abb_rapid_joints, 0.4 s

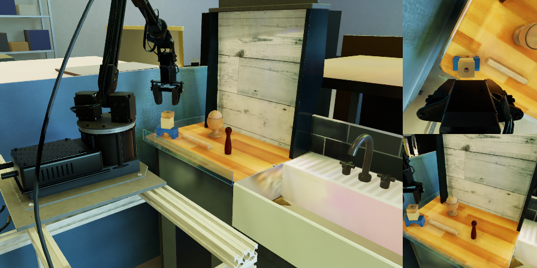R joints 43 30 -1 1 62 10, 279 261 114, 0 -1 -100, 53 -85 1, 46. Camera -203 -542 324, 57 76 -32, 80 -60 0
MoveAbsJ [43.4,29.6,-1.3,1.1,61.6,10.1], vmax, fine, tool0;
g_MoveTo 45.7;

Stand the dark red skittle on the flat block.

MoveAbsJ [33.7,23.7,6.4,1.1,59.2,13.4], vmax, fine, tool0;
g_MoveTo 53.3;
